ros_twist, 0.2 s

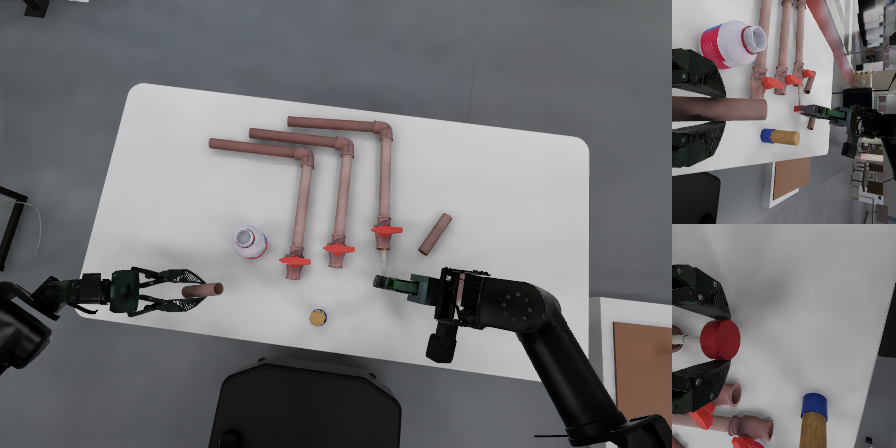R 433 -141 30, 9 59 -80, -1 81 59, 42. L 359 239 113, 16 -89 -42, -98 -18 0, 25. Camera 358 -42 964, 20 3 -98, 14 -99 0

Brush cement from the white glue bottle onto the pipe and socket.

right_twist: {linear: {x: 0.006, y: -0.005, z: 0.001}, angular: {x: 0.00, y: 0.30, z: 0.00}}
right_gripper: {position: 0.000}
left_twist: {linear: {x: 0.000, y: 0.000, z: 0.000}, angular: {x: 0.00, y: 0.00, z: 0.00}}
left_gripper: {position: 0.000}
